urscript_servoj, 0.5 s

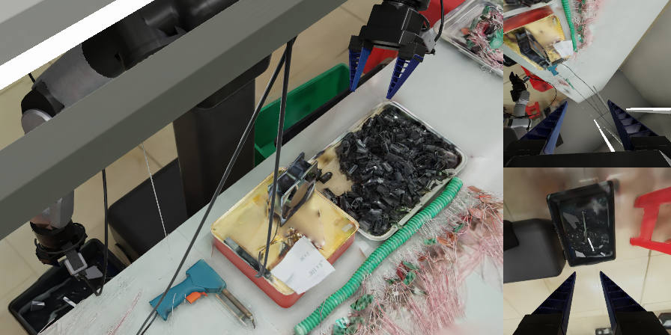R joints 22 -34 16 -40 91 -22 32, -144 -469 -232, -1 -2 -100, -12 -99 2, 47. L joints -52 56 -3 -136 90 81 -66, 330 25 419, 34 -71 -62, 88 1 47, 81. Camera 717 -630 1227, -42 40 -82, 69 72 0
servoj([0.3782, -0.5915, 0.2859, -0.6899, 1.5834, -0.3797, 0.5612]) # right
rq_move(140) # right
servoj([-0.9146, 0.9724, -0.0458, -2.3650, 1.5792, 1.4177, -1.1480]) # left
rq_move(55) # left

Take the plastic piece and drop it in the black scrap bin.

servoj([0.6244, -0.8054, 0.3781, -1.1924, 1.9648, -0.3537, 1.1856]) # right
rq_move(136) # right
rq_move(52) # left
